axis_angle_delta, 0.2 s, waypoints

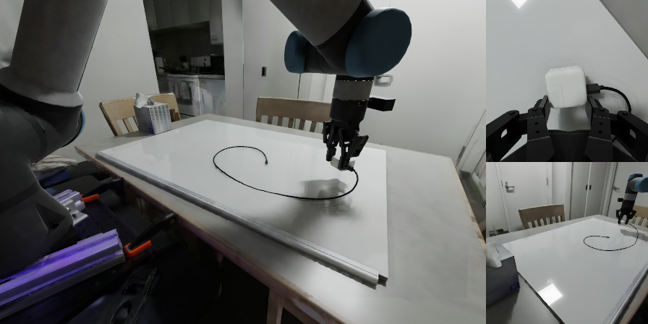R 564 -355 71, 1 0 -100, -65 -76 0, 42. Camera 38 -443 296, 72 54 -44, 60 -80 -1

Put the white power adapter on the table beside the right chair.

position: -1.1 -7.7 -0.3; rotation: 0.03 0.03 -1.00 11.7; gripper: 0.2
